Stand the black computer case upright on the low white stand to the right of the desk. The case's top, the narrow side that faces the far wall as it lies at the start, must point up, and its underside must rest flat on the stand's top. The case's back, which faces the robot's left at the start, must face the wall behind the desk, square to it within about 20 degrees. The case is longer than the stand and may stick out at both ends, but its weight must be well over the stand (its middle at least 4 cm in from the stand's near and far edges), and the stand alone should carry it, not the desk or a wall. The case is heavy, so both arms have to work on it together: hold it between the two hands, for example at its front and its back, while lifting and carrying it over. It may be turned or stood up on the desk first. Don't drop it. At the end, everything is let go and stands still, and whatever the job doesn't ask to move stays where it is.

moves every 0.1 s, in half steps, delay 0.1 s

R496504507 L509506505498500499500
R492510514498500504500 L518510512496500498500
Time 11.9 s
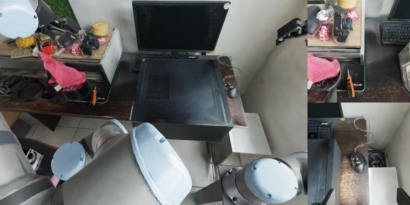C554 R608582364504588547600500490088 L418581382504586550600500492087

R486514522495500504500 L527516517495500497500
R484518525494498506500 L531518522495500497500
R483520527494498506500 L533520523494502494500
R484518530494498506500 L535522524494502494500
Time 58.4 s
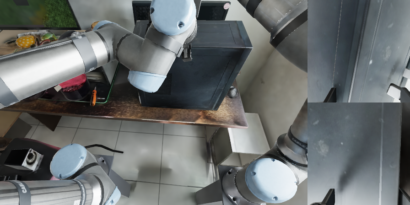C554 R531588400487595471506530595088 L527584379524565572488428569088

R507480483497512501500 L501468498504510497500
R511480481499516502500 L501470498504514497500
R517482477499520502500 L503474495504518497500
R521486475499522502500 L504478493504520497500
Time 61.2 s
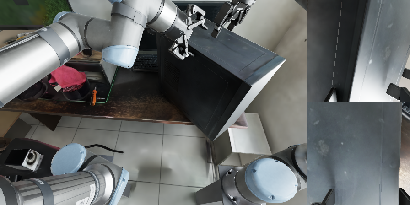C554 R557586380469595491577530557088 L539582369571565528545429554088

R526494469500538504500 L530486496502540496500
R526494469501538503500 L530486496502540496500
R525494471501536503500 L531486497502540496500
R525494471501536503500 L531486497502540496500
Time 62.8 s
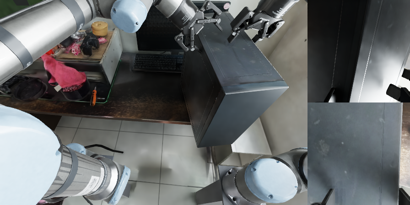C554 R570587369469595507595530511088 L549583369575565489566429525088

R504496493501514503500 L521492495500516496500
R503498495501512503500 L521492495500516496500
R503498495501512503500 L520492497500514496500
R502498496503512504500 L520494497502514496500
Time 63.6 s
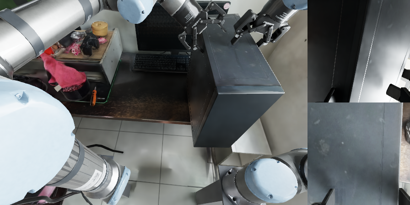C554 R573588367470595511595530501088 L552584370573565481568429517088

R498498499501506503500 L516494495500508496500
R498498499501506503500 L515494494500508496500
R497498501 L515494494502508496500
R496498500503504504500 L515494494502508496500
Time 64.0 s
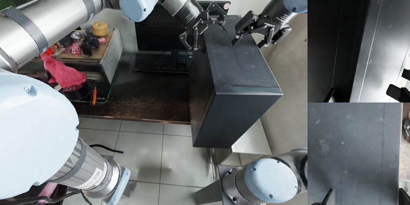C554 R574589367470595511595530497088 L552585370573565478568428515088

R495498502 L512492495502506496500
R495498502 L512492495500506496500
R495498502503502504500 L510494494
R495498502 L510494494
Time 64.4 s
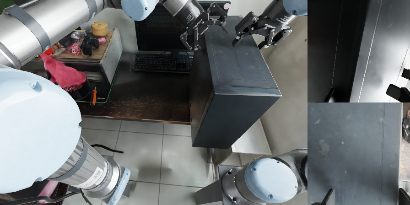C554 R574589367470595512595530496088 L553585370573565477568428514088

R494498503 L510494494
R492498502 L510494494
R492498502 L510494494
R492496502 L508494493
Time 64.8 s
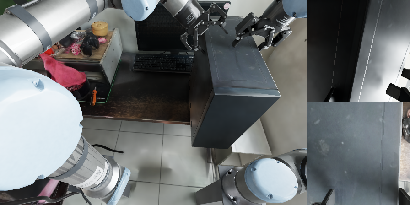C554 R574590367470595512595531495088 L553586370573565476568428513088

R492496502 L507494495
R492496502 L507496495
R492496502 L506496494
R492496502501500503500 L506496494
R492496502 L506496494
R492494502 L506496494
R492494502 L506494494
R492494502 L506492494
R500500500500500500500 L500500500500500500500
hold
R502500501 L498500499
R503502499 L496502500
R504502500 L496502500
R507504499 L496502500
R504502500 L496502500
R504502500 L496502498
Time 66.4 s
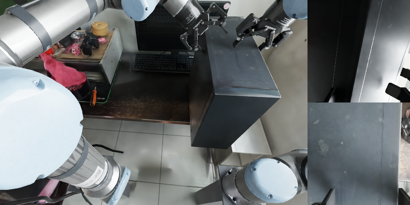C554 R575590367470595513595531495088 L553586371573564476568428513088

hold
hold
hold
hold
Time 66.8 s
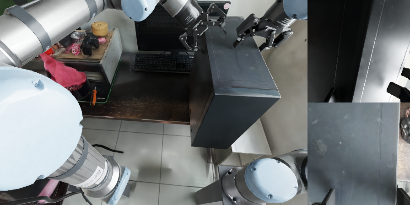C554 R575590367470595513595531495088 L553586370573564476568428513088

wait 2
R499502502
R499504502
R499506502 L500500500499502502500
R500508500500502500500
R497506501 L501500498
R496504500 L504502500
R496500500 L505500498
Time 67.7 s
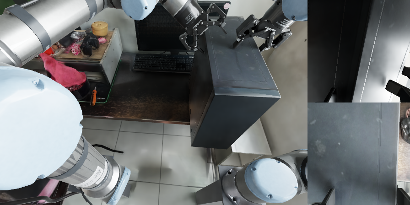C554 R575591367470595513595531495088 L553586370572565476568428513088

R494498499 L507500499
R496498500 L504500500
hold
hold
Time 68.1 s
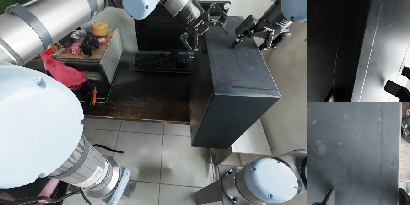C554 R575591367470595513595531494088 L553586370572565475569428513088

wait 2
L503500499
hold
L503500499
R496498500 L503500499
L503500499
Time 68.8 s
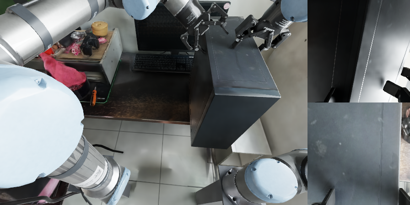C554 R575591367470595513595531494088 L554586370572565476569428513088

L503500499
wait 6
R496498500 L504498497
R496498500 L504496497
R494498499 L504496497
R493496501 L506494497
R493496501 L506494497
R493496501 L505494496
R493496501 L505494496
R494496499 L505494496
R494496499 L505494496
R494496499 L505494496
R494496499 L505494496
R494496499 L505494496
R493496501 L506494497
R491494500 L506492497
R490490501501498503500 L507488495502502496500
R490488501 L507486495
R490482501 L507480495
R490476501 L507474495
